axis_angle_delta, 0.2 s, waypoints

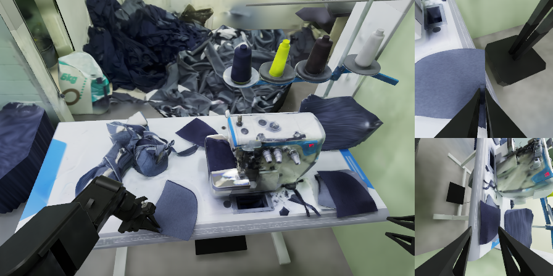R 326 -413 79, 62 61 -49, 59 5 81, 47. L 414 266 22, -27 -68 -69, -93 37 0, 8. Camera 121 178 739, 66 -11 -74, -12 -99 5

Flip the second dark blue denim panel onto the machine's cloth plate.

right position: 0.2 0.0 0.2; rotation: 0.05 -0.91 -0.41 0.5; gripper: 4.8
left position: 0.0 0.0 0.0; rotation: 0.54 -0.02 -0.84 0.1; gripper: 0.0
